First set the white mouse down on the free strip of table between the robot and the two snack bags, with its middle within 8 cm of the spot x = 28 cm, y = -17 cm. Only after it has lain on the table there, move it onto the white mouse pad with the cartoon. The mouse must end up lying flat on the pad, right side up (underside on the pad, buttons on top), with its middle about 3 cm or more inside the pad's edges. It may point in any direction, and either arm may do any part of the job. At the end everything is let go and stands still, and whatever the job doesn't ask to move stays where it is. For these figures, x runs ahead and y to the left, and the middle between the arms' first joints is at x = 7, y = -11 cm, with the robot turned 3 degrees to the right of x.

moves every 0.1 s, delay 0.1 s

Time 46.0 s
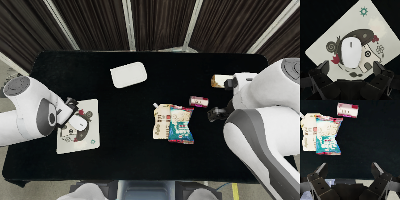C568 R570644286500600500600500501085e581550171 L413683297500600500447500415085e434540216

hold
hold
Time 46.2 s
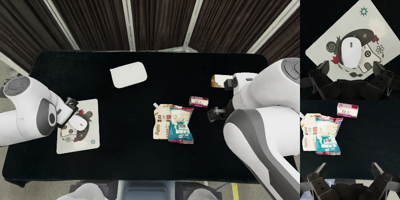C568 R570644286500600500600500501085e581550171 L413683297500600500447500415085e434540216

hold
hold
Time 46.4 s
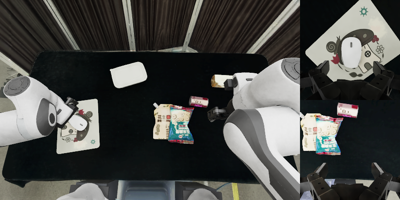C568 R570644286500600500600500501085e581550171 L413683297500600500447500415085e434540216

done
